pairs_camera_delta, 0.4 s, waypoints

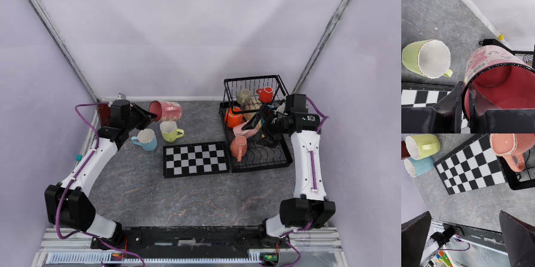R 200 2 821, -45 1 89, 70 62 35, 87. L -204 -74 911, 27 -43 86, 60 -63 -50, 7. Camera 981, 0 -53 -85

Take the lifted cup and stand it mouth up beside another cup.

R: position x=+52 y=-10 z=+49 rotation rx=+15.8 ry=+11.4 rz=-9.4 grip=+1 | L: position x=-69 y=-18 z=+36 rotation rx=-13.4 ry=-13.6 rz=+9.7 grip=-7
